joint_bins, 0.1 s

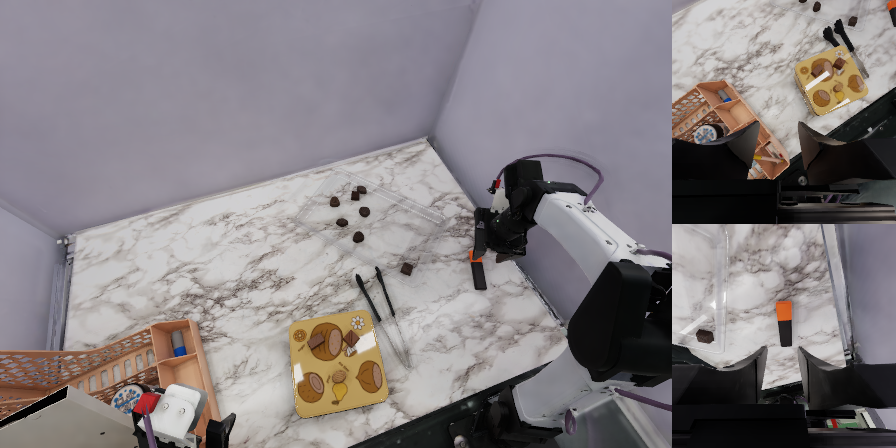R joints -26 104 79 -52 0 1, 314 -458 84, 19 -9 -98, -47 -88 0, 48. L joints -37 40 44 -39 -2 -1, 194 172 208, 68 -45 -57, -55 -83 0, 64. Camera 125 -10 756, 50 -17 -85, -34 -94 -1

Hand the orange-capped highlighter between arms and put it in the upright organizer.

127 131 124 135 127 125 117 128 128 128 128 128 128 192
